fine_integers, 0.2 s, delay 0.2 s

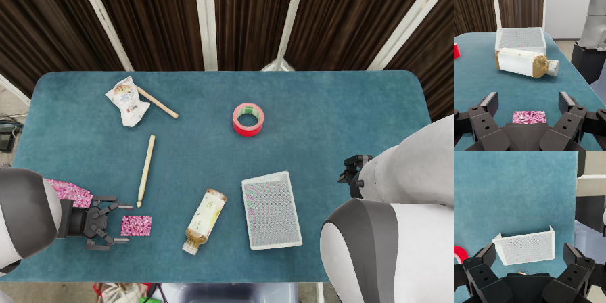R 335 -252 309, 2 -1 -100, -100 2 -2, 85. L 310 248 66, 2 -97 -26, -100 -2 0, 76. Camera 236 -26 844, 35 1 -94, 3 -100 0
33497,-25216,30892,-21956,22327,-312,8491,31033,24760,6560,14167,-13898,10860,7629

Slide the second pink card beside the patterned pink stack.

33495,-25217,30890,-21956,22328,-312,8493,31086,25021,7029,14520,-13775,10759,7800
